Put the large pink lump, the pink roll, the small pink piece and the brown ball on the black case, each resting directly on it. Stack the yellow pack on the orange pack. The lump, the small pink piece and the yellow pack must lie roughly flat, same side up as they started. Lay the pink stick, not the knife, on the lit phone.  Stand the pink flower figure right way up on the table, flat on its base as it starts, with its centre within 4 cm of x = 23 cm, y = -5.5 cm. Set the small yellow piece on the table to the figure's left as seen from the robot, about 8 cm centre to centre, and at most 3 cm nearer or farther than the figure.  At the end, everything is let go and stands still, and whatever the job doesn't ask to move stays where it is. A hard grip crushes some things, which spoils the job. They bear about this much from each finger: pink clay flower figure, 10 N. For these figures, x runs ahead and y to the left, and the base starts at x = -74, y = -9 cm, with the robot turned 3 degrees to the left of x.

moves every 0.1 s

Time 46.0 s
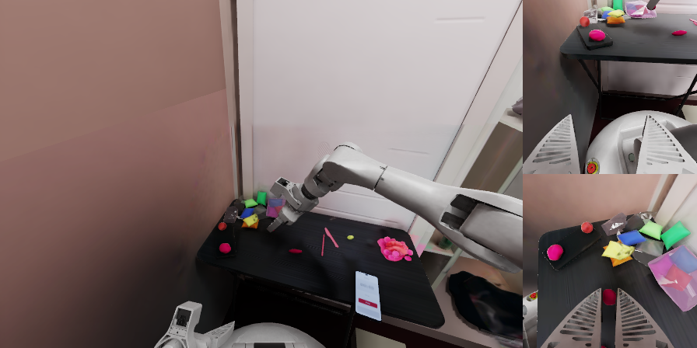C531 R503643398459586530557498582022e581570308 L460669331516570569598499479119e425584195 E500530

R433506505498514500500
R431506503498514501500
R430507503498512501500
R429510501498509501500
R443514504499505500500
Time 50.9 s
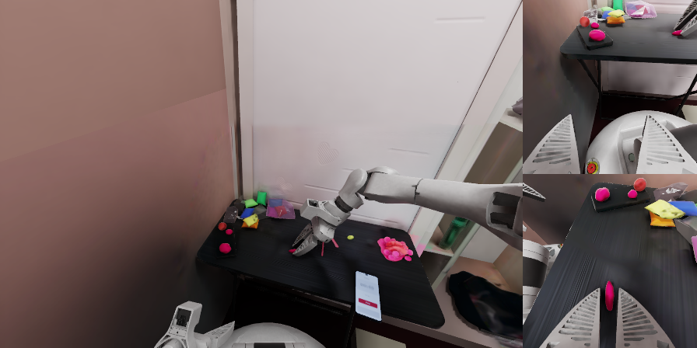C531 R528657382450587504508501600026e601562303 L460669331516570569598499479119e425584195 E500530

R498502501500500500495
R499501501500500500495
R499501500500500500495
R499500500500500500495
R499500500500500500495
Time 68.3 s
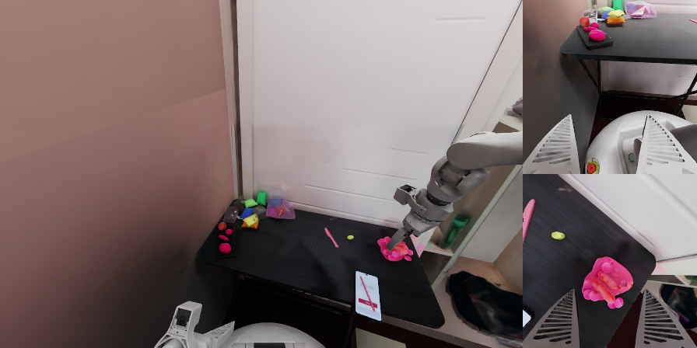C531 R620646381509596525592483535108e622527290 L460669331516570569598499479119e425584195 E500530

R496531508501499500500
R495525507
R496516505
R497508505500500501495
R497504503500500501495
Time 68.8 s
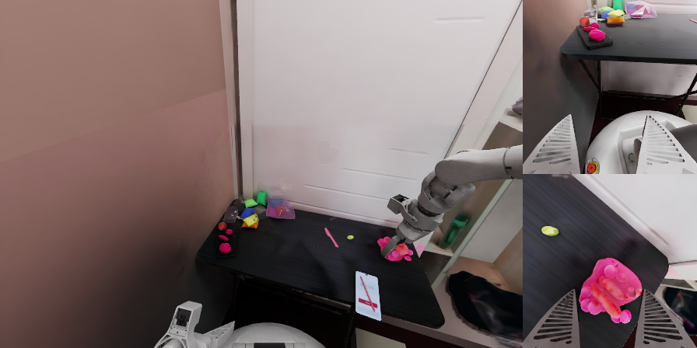C531 R619655383508596525592483536104e620531294 L460669331516570569598499479119e425584195 E500530

R498502503500500501495
R498501503500500500495
R498499504501500500495
R498498503501501500495
R498498502501501501495
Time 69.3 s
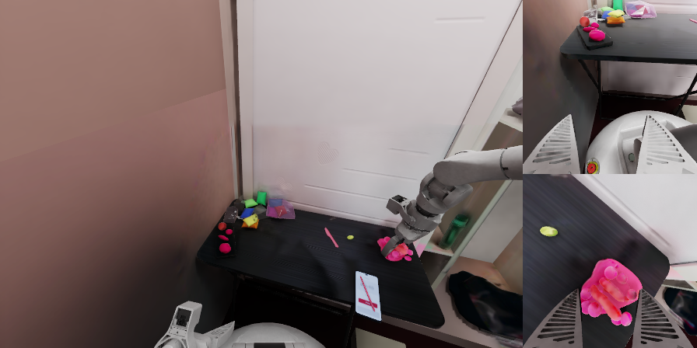C531 R619656383509596525592482536094e619531294 L460669331516570569598499479119e425584195 E500530

R498499502500500501495
R498499502500500501495
R500498502500500500495
R500499501500500500495
R500499501500500500495
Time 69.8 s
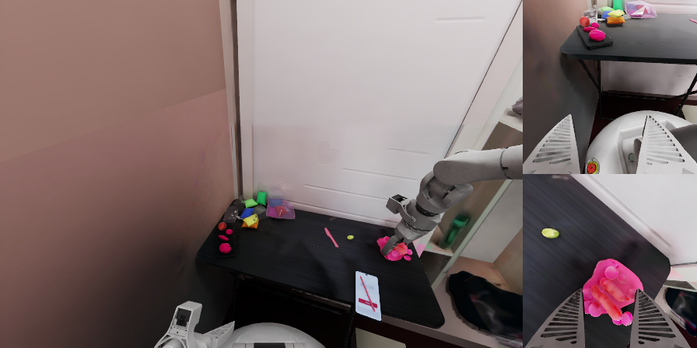C531 R618656384508596525592483535085e619531294 L460669331516570569598499479119e425584195 E500530

R500500500
hold
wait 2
R500496500
R500493500
R500483500
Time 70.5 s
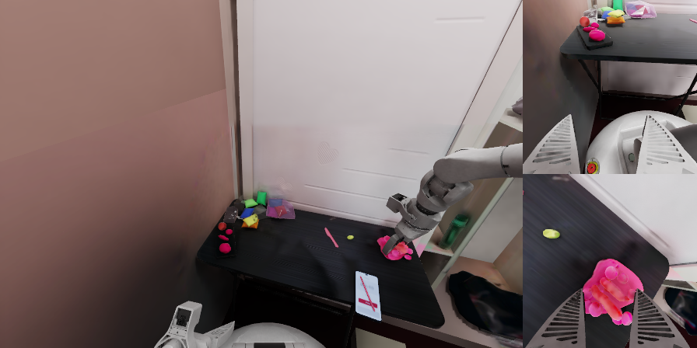C531 R618654384508597525592483536083e619530294 L460669331516570569598499479119e425584195 E500530

R500476500
R501477501
R501482501e503498494
R501491500e503502496
R501500496
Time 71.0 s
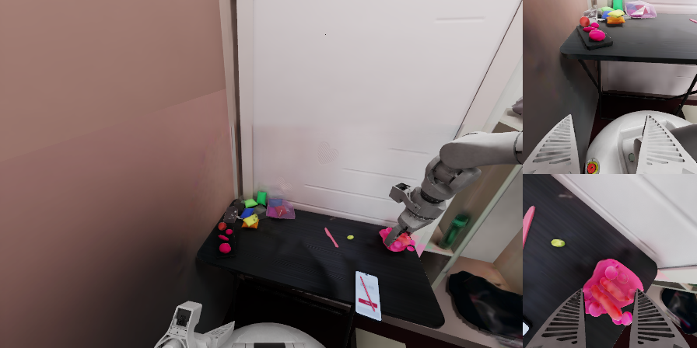C531 R618645385508596526592483535083e621528293 L460669331516570569598499479119e425584195 E500530

R501502496
hold
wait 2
R493500500
R485500501
R470501502
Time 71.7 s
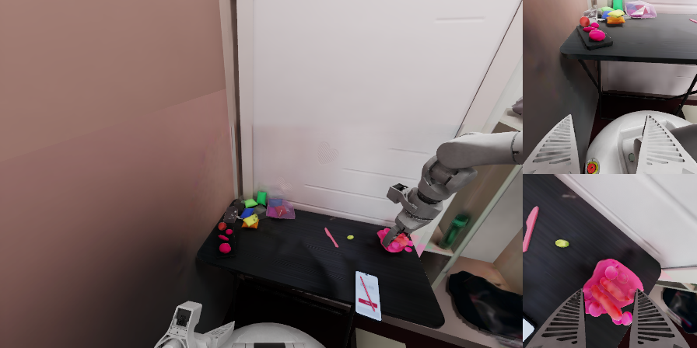C531 R614645385508596526592483535083e620528294 L460669331516570569598499479119e425584195 E500530

R460501503500501500500
R452501503500502500500
R448501503500503500500
R446502504499503500500
R445502506500503499500e481512522
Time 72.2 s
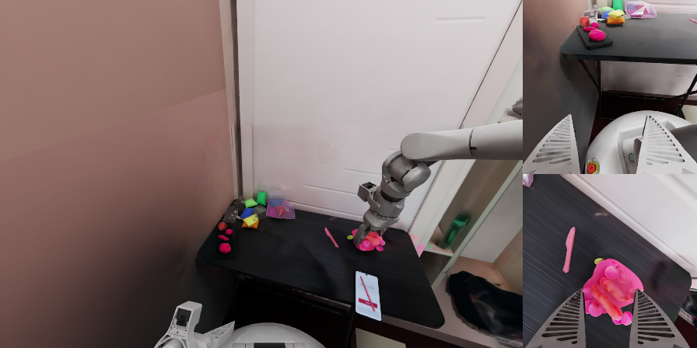C531 R589644387509596525594483529083e614529302 L460669331516570569598499479119e425584195 E500530

R446501507500503499500e480514521
R447507498499503500500
R447504503500503500500
R444501505500503500500
R445501506500503500500
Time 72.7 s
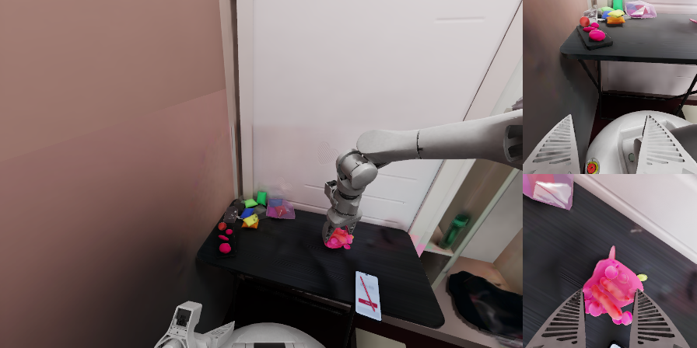C531 R562645389511596524596483524083e602534313 L460669331516570569598499479119e425584195 E500530

R445501507500503500500
R446505506500503500500
R446508506
R461517503
R474524502e476504509
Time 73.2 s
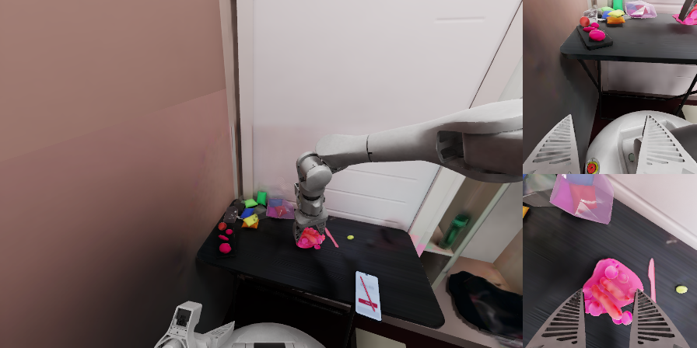C531 R539650391512597523596483521083e586538321 L460669330516570569598499479119e425584195 E500530

R488521500e485499506
R494509504
R498504503
R501505501
R502504500501501500521e498494502
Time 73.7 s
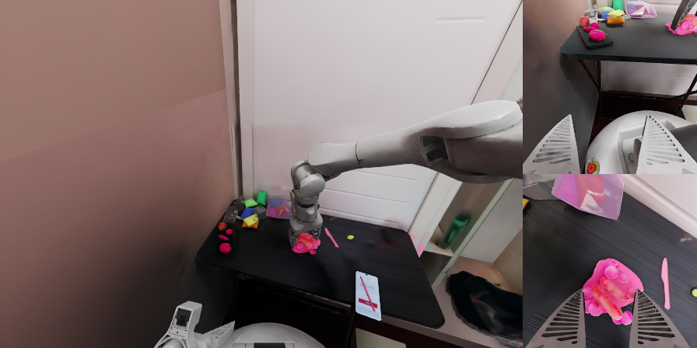C531 R537656391512597523596483521087e582538323 L460669330516570569598499479119e425584195 E500530

R502502501501501500521e498493502
R497496503501500500512
R498498501
hold
hold
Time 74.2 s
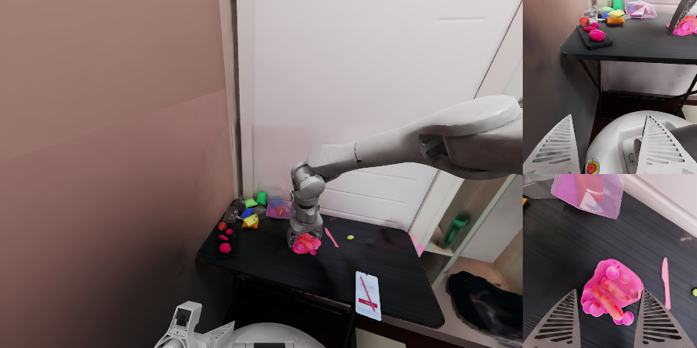C531 R537655391512596524596483521103e582536323 L460669330516570569598499479119e425584195 E500530

hold
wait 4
R501491500
R501481500
R510475501500501500460
R519472503501503500460
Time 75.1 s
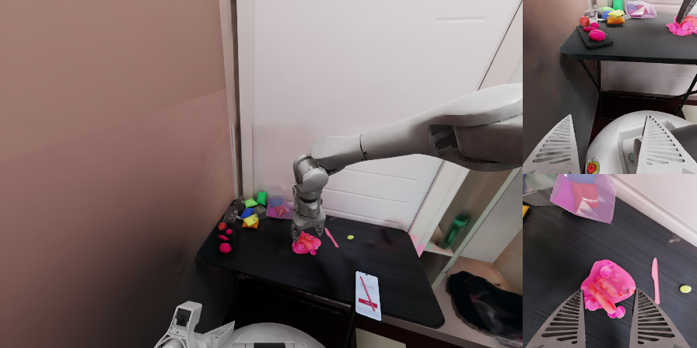C531 R540648391513596524597482519071e585532322 L460669330516570569598499479119e425584195 E500530

R526479504504512501460e520478493
R528488504507520502471e521482492
R526491507509523501481
R524494505509524501500
R524498502508524501500
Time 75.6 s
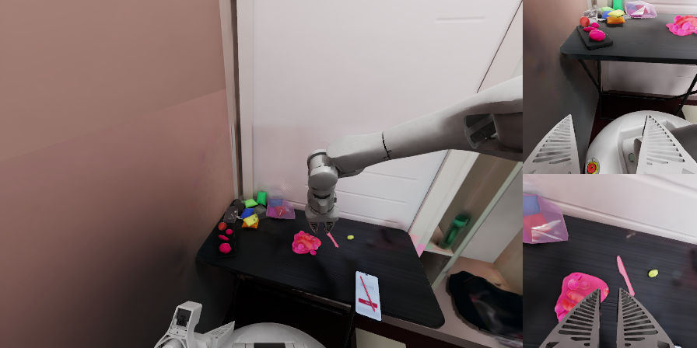C531 R553643393522593530597484481029e593527319 L460669330516570569598499479119e425584195 E500530

R524501500508524502500e506497496
R523502501508524502500e503496498
R521497506509524501500
R522499503509524501500
R521502500508524502500
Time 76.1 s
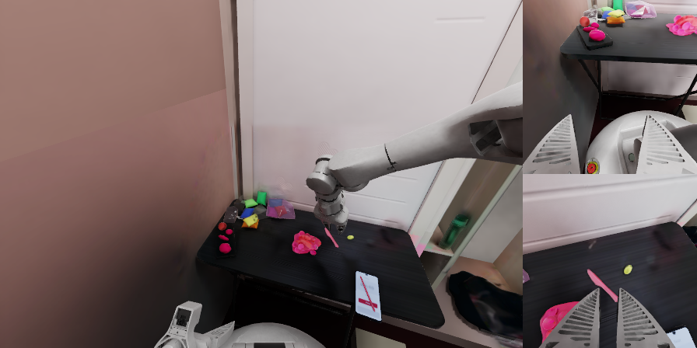C531 R566643394533589532579493439029e595528318 L460669330516570569598499479119e425584195 E500530

R525502500508524501500
R527502501508523500500
R524502501505516501500
R521502501503508501500
R512501502501504501500
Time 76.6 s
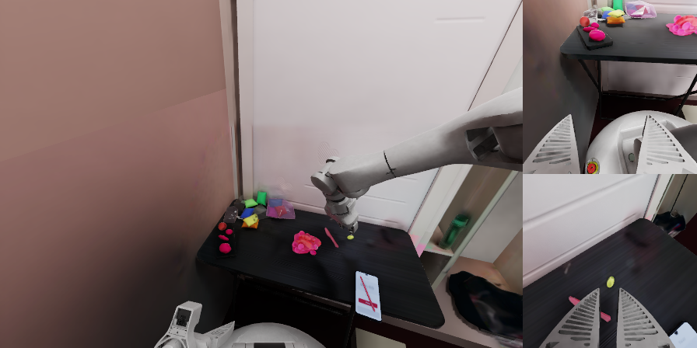C531 R578643395541586529558500419029e595530318 L460669330516570569598499479119e425584195 E500530

R504502500
R500502499
R498502499
R498501499
R498501499
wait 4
R504507503500499500500
R508515505500498500500
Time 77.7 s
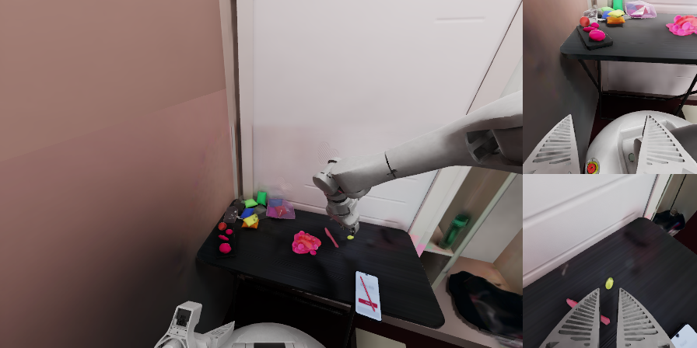C531 R579645396540587529558500419029e596532317 L460669330516570569598499479119e425584195 E500530

R514524509501498499500
R519531511500497499500
R515526509e501524495
R510518506e500521495
R508513500500501500495
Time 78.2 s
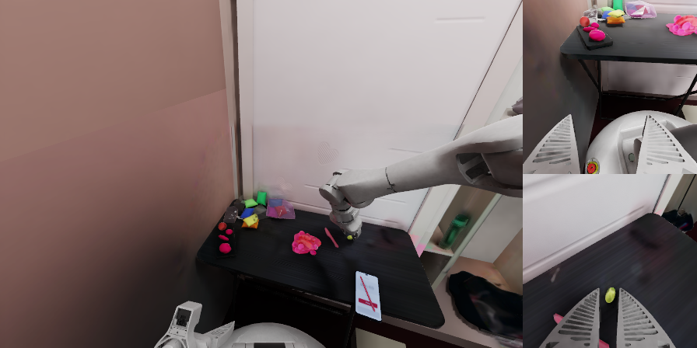C531 R585656400539587530560500420028e596540316 L460669331516570569598499479119e425584195 E500530

R505507500500500499495
R502502504501500499495
R501501504
R500500503501499500495
R500499503501499500495
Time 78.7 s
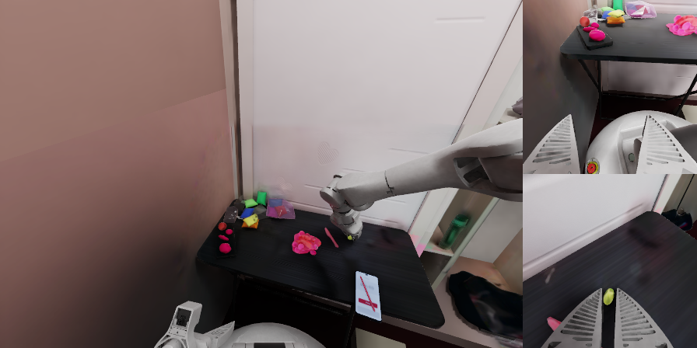C531 R585658400540587530560500420019e595542316 L460669331516570569598499479119e425584195 E500530

R500499502500500500495
R500499502500500500495
R500499502501500500495
R499500501500500500495
R501500501500500500495
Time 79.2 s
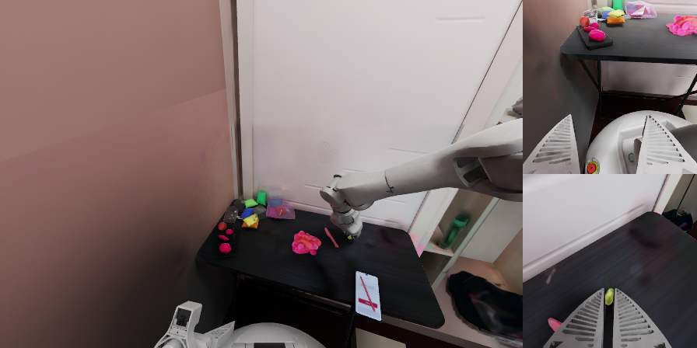C531 R586658400540587530560500420013e596541316 L460669331516570569598499479119e425584195 E500530

R500500501500500500495
R500494500500500500508
R500488500
R501476501
R501468502
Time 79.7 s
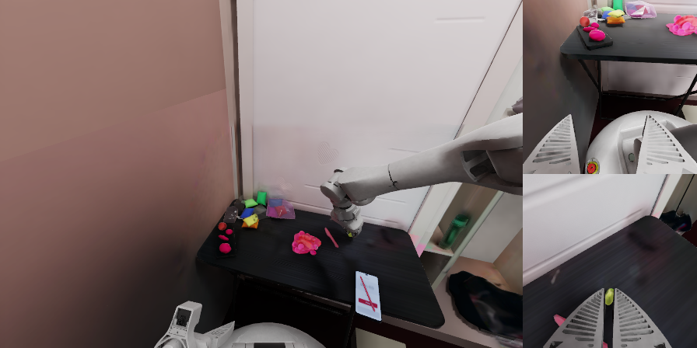C531 R585652400540587530560500420013e597539315 L460669331516570569598499479119e425584195 E500530

R502472502
R503480502
R503490501
R503496500
R502499499
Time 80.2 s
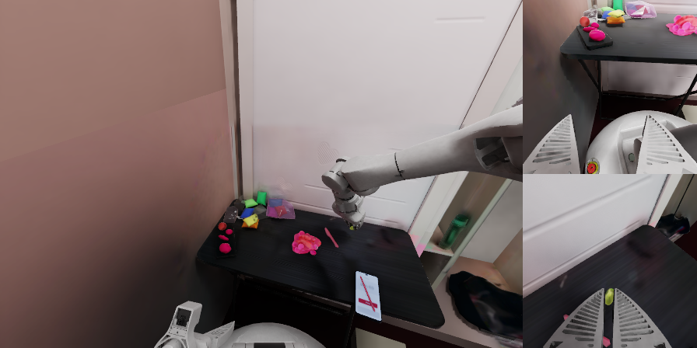C531 R585645401540587530560500420013e598534315 L460669331516570569598499479119e425584195 E500530

R502499499
R502499499
R502499500
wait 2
R491500500500499500500
R481500499500498500500
R463500499500490500500
R448500500500482500500
R443500501501477500500
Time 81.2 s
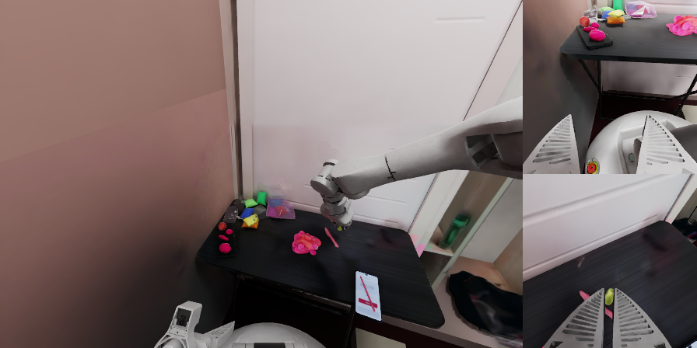C531 R570645400535586537573500432013e596533317 L460669331516570569598499479119e425584195 E500530

R443499500500474501500
R443499499500473501500
R443498500500474500500
R443499499500474500500
R443499499500473500500
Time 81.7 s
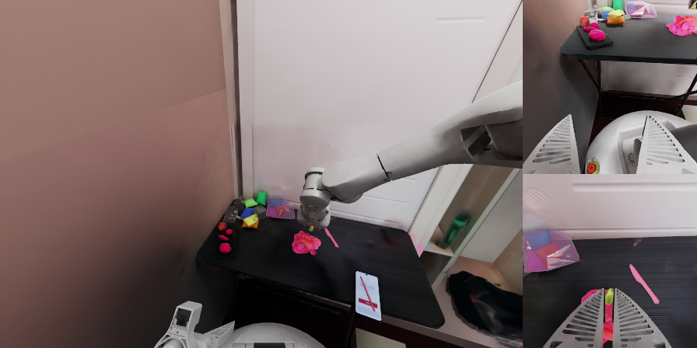C531 R542645400514586548596500472013e592529319 L460669330516570569598499479119e425584195 E500530

R442504498500477500500e481491510
R440508498500480500500e474497512
R455518500500488500500
R471529498500496500500
R483526497
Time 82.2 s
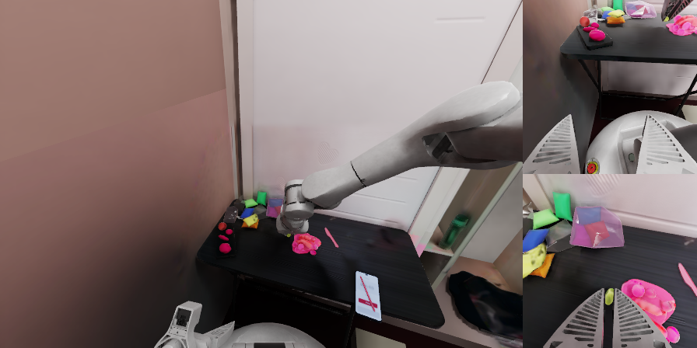C531 R522653399504587550600499494013e583531323 L460669330516570569598499479119e425584194 E500530

R490519498
R495510501
R496506500
R497502500500499501514e496496502
R497501500500499501510e497495502
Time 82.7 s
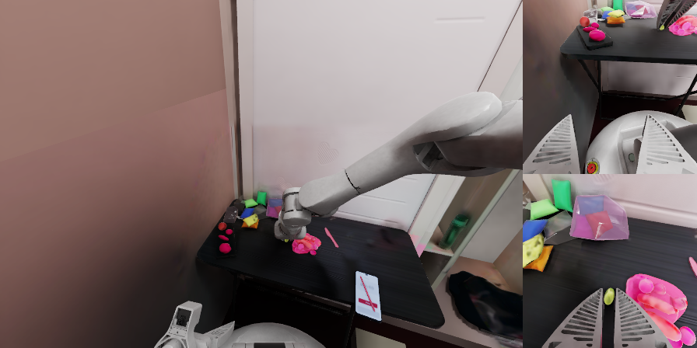C531 R521658398503587550600500495020e580534324 L460669331516570569598499479119e425584195 E500530

R497498502501500501505
R497499501
R498500500
hold
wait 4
R500492500
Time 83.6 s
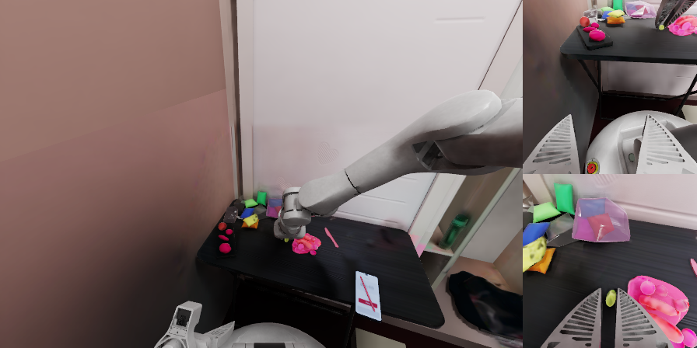C531 R520657399502586550600501495023e581533324 L460669331516570569598499479119e425584195 E500530

R500483500
R501467497
R500457493
R499455486500500500540
R499458480500500500540
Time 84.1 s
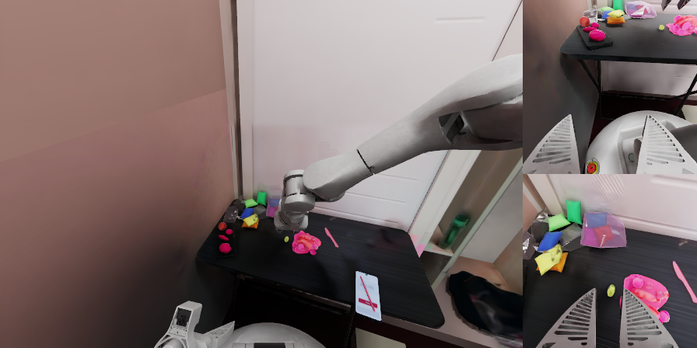C531 R520641392502587549600500495050e585522323 L460669331516570569598499479119e425584195 E500530

R499468484501500500528
R500477489501500500511e501476498
R500488495501501500505e498483499
R499493502
R500498501
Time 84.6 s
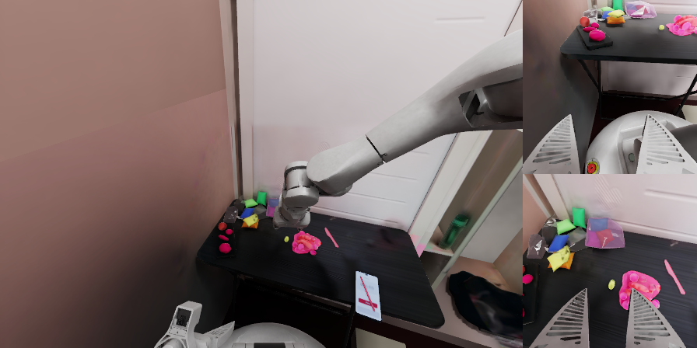C531 R519634388502586550600500495068e586515322 L460669331516570569598499479119e425584195 E500530

R501498501
R502498501
R502499501
hold
hold
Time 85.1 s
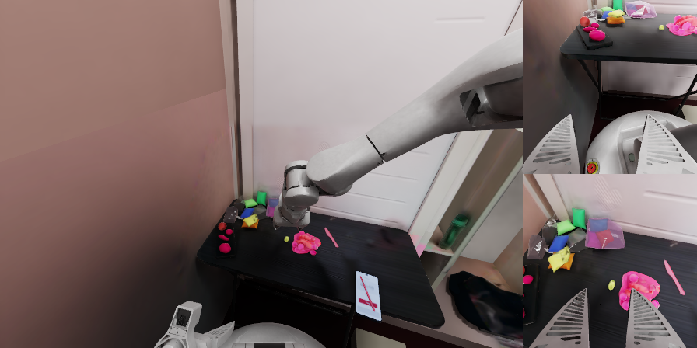C531 R519634388502586550600500494068e586515322 L460669331516570569598499479119e425584195 E500530

hold
hold
hold
hold
hold
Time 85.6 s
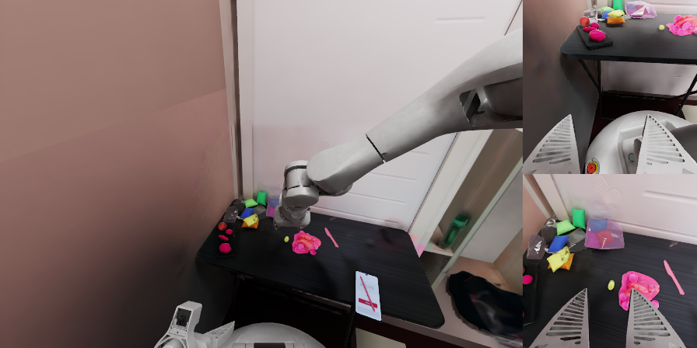C531 R519634389503586550600500494068e586515322 L460669331516570569598499479119e425584195 E500530

hold
hold
hold
hold
hold
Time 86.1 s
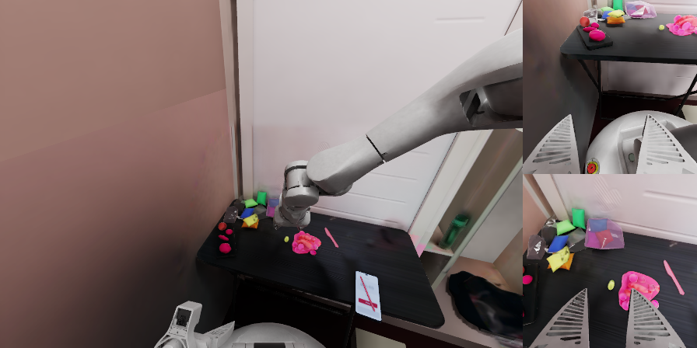C531 R520634389503586550600500494068e586515322 L460669331516570569598499479119e425584195 E500530

done
